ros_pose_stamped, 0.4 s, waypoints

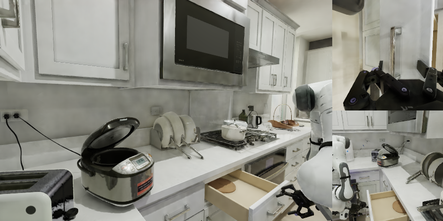R 271 -402 -129, 73 27 -63, 66 0 76, 79. Camera -2 572 431, 80 -60 -8, -60 -80 1
pose: {position: {x: 0.2710, y: -0.4016, z: -0.1294}, orientation: {x: 0.596, y: 0.679, z: 0.377, w: 0.204}}
gripper: {position: 0.0789}

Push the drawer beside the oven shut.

pose: {position: {x: 0.3568, y: -0.4085, z: -0.1270}, orientation: {x: 0.598, y: 0.673, z: 0.379, w: 0.214}}
gripper: {position: 0.0786}
